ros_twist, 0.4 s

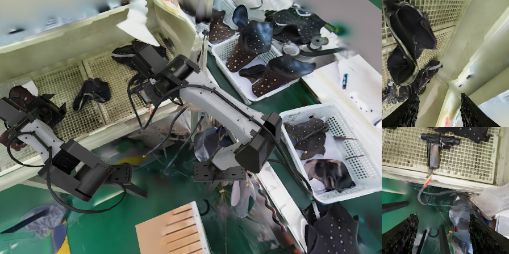R 225 -21 310, 46 23 -86, 54 -84 7, 55. L 247 374 242, 86 2 -51, 42 55 73, 44. Camera -174 -110 880, 42 -1 -91, -4 -100 0

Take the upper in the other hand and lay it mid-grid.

right_twist: {linear: {x: 0.000, y: 0.000, z: 0.000}, angular: {x: 0.00, y: 0.00, z: 0.00}}
right_gripper: {position: 0.056}
left_twist: {linear: {x: -0.004, y: 0.000, z: 0.021}, angular: {x: 0.00, y: 0.00, z: 0.00}}
left_gripper: {position: 0.045}
